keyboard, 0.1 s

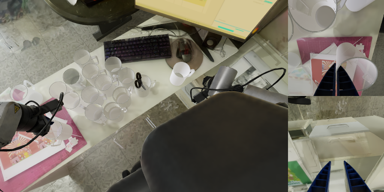R 352 905 276, 18 96 21, -56 -7 83, 30. L -397 753 82, 5 100 2, 61 -1 -80, 2. Camera 889, 0 97 25, 100 0 0

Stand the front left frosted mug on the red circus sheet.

L> a7 f1 s5 e4 x2
